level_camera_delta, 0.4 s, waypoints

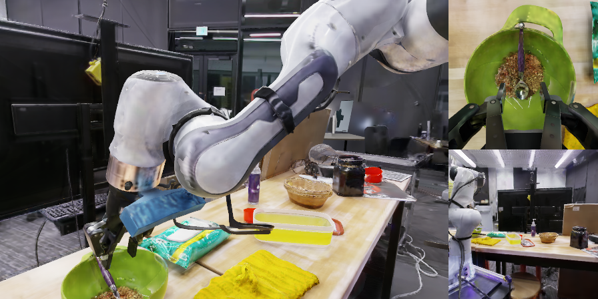R -186 293 474, -25 95 20, 64 0 77, 46. Camera 420, 1 18 98, 100 -3 0

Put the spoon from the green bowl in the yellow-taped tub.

R471568517502500502501
